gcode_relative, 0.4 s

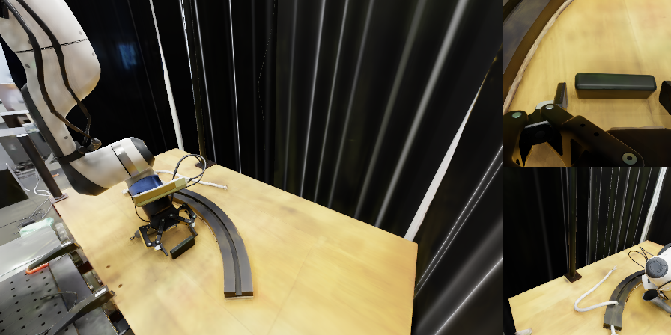R 409 -98 18, -4 -77 -64, -100 4 1, 88. Camera 243 -503 480, 67 57 -49, 64 -77 -3

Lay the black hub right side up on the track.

G91 G1 X-0.2 Y-0.3 Z0.4 A-0.1 B0.0 C0.1 S43.9
